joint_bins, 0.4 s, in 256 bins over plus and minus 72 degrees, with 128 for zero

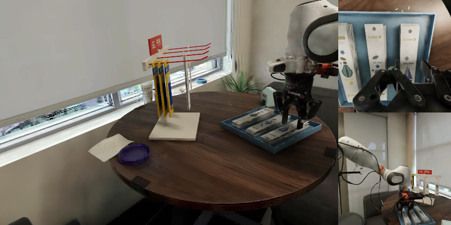R joints 5 -6 -14 -132 -2 127 -82, 492 -82 39, 1 0 -100, -96 26 -1, 47. Camera 302 626 386, 67 -63 -39, -71 -70 -9

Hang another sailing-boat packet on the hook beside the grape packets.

128 128 128 128 128 128 128 136
